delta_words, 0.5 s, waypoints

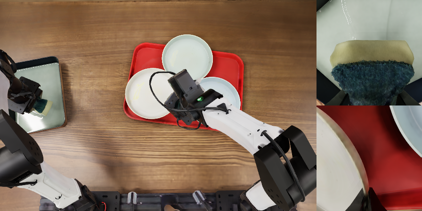R 50 846 262, -30 92 24, 73 38 -57, 4. L -400 818 271, -1 100 2, 37 -1 93, 37. Camera 896, 0 95 31, 100 0 0

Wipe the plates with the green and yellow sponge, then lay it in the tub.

R left 12 up 50 near 37 tipnear 1 cw 13 tipleft 1 close 4 L right 135 up 80 away 4 tipnear 2 cw 7 tipright 1 close 10
